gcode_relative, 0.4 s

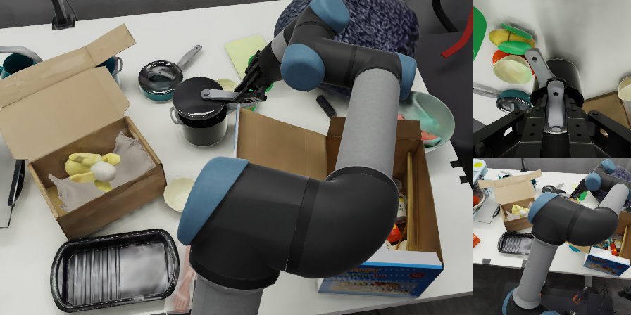R 753 -36 144, 10 55 -83, -98 17 0, 17. Camera 3 67 1052, 54 -7 -84, -12 -99 0

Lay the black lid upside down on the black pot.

G91 G1 X-0.5 Y0.2 Z-28.4 A0.0 B0.0 C0.0 S0.2
